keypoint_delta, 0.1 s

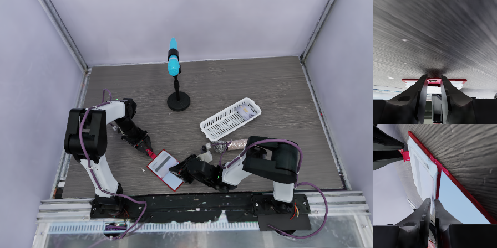R -100 931 337, -66 52 54, 41 85 -32, 4. L -213 939 425, 25 94 -22, 66 0 76, 20. Camera 953, -4 86 51, 100 5 0

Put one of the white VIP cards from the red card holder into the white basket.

R500500500502505498498497501 L500500500487500485513500515
